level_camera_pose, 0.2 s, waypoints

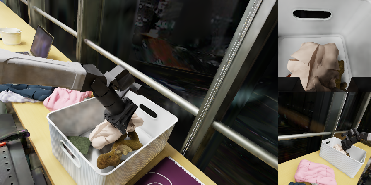R 25 441 493, 53 78 35, 68 -15 -71, 26. Camera 551, 10 48 87, 98 -21 0
R506610373553578535568485429026

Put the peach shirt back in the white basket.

R506611373553578534568485428000
